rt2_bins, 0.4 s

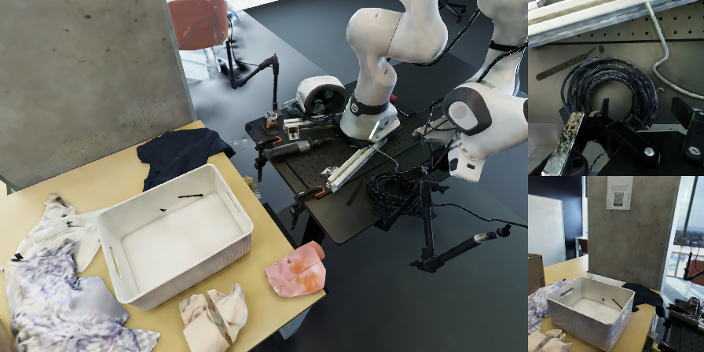R 15 258 184, 8 -35 -93, -100 -6 -6, 82. Camera 669 495 868, -28 -53 -80, -88 47 0

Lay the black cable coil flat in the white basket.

0 128 126 112 128 128 128 18
